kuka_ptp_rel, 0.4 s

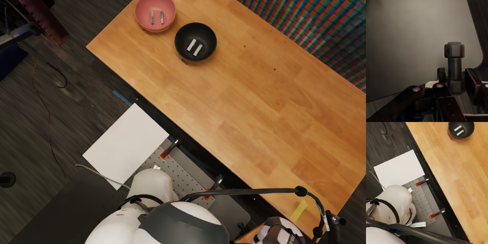R joints -48 -3 -18 -161 17 144 25, 152 -273 59, 8 27 -96, 96 -27 0, 21. Camera 139 22 1006, 14 14 -98, 71 -71 0

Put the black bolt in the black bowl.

PTP_REL {A1 0.26, A2 -0.10, A3 -0.30, A4 0.01, A5 -0.14, A6 -0.09, A7 0.10}
GRIP(0.1)
